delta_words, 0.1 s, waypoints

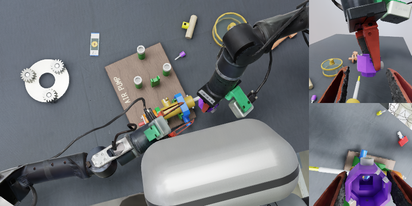R 141 848 154, -14 92 -36, -71 -35 -62, 43. L 74 830 121, 85 1 52, 52 6 -85, 42. Camera 1037, 0 98 17, 100 0 0

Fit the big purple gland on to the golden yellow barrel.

R left 1 up 1 tipaway 0 close 43 L right 27 down 9 away 1 tipnear 2 ccw 7 tipleft 4 open 1
